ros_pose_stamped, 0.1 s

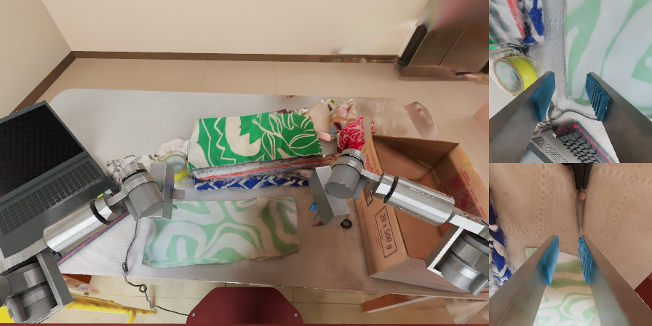R 390 -227 65, 6 1 -100, -98 -17 -6, 24. L 425 232 83, 31 2 -95, -95 -3 -31, 38. Base. Head 0 53. Camera 59 -1 755, 61 0 -79, 0 -100 0
right_pose: {position: {x: 0.3897, y: -0.2272, z: 0.0646}, orientation: {x: -0.765, y: 0.643, z: -0.019, w: 0.025}}
right_gripper: {position: 0.0240}
left_pose: {position: {x: 0.4254, y: 0.2321, z: 0.0833}, orientation: {x: -0.711, y: 0.685, z: -0.108, w: 0.116}}
left_gripper: {position: 0.0381}
base: {forward: 0.0000, left: 0.0000, turn_left: 0.000}
head: {pan: 0.000, tilt: 0.920}

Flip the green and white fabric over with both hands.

right_pose: {position: {x: 0.4086, y: -0.1908, z: 0.0709}, orientation: {x: -0.755, y: 0.651, z: -0.047, w: 0.054}}
right_gripper: {position: 0.0296}
left_pose: {position: {x: 0.4292, y: 0.2330, z: 0.0833}, orientation: {x: -0.714, y: 0.682, z: -0.111, w: 0.114}}
left_gripper: {position: 0.0377}
base: {forward: -0.0001, left: 0.0000, turn_left: 0.000}
head: {pan: 0.000, tilt: 0.918}
